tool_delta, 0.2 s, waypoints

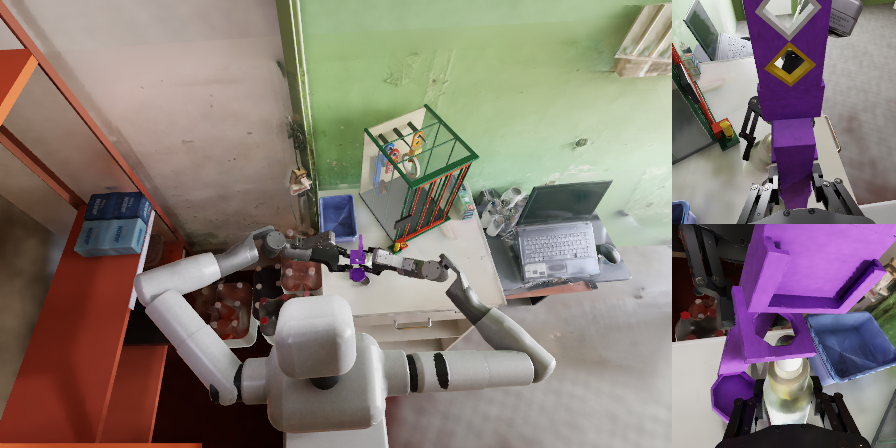R 82 1088 529, -78 47 41, 23 -39 89, 40. L 31 1040 496, 91 42 -2, -2 1 -100, 30. Camera 1241, -1 85 52, 100 1 0

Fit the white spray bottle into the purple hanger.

R502496500500500500460 L500500500500500500470
